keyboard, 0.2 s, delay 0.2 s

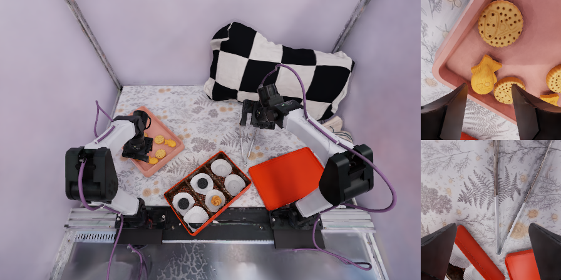R 162 692 486, -21 80 56, 97 25 0, 89. L -298 786 388, -26 97 3, 9 -1 100, 51. Camera 857, -2 86 51, 100 2 0

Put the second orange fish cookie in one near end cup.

L> a2 f7 s1 x1
